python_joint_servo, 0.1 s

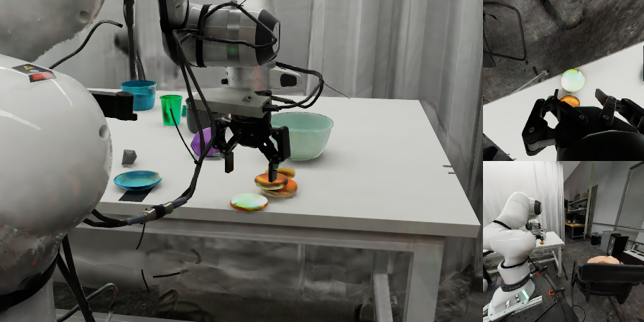R joints 50 42 15 -90 -13 131 19, 619 -328 50, 1 0 -100, 65 76 1, 88. Camera -411 -131 442, 93 -16 -33, -17 -99 0
arm.servo_j([0.865, 0.734, 0.262, -1.579, -0.225, 2.287, 0.326])
arm.gripper.move(0.088)

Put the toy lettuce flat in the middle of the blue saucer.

arm.servo_j([0.863, 0.700, 0.259, -1.631, -0.230, 2.291, 0.340])
